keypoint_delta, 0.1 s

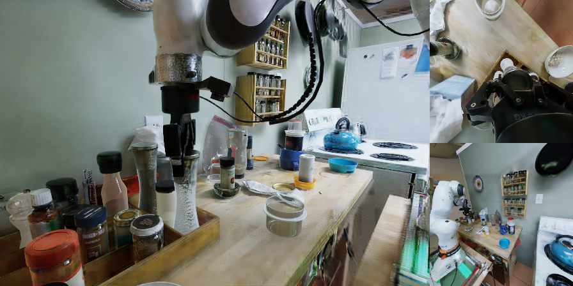R -66 136 435, 0 100 -1, -13 -1 -99, 63. Camera 301, 0 19 98, 100 0 0

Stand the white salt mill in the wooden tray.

R500498500496500466505501536
